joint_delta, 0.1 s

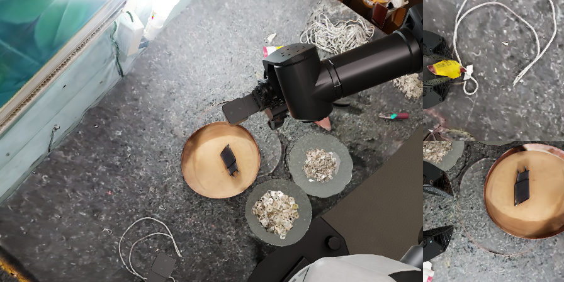R joints -90 -62 101 -123 -48 75 32, 367 -289 121, 0 0 -100, 94 -35 0, 45. L joints -8 51 -51 -129 -53 79 -85, 266 254 13, 0 0 -100, -96 -29 0, 26. Camera 303 -12 1103, 12 -13 -98, -73 -69 0

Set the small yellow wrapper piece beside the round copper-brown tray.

R500500500500500500500499 L497501496498498503498474
